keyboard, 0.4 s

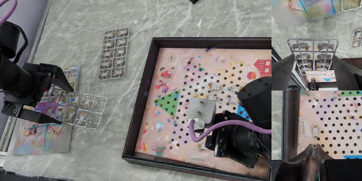R -116 687 220, -81 54 24, 29 1 96, 10. L -451 619 345, -2 100 3, 33 -2 94, 76. Camera 718, -35 82 45, 92 39 0

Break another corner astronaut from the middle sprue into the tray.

R> x10 L> a65 f45 s15 i1 q26 l1 x40
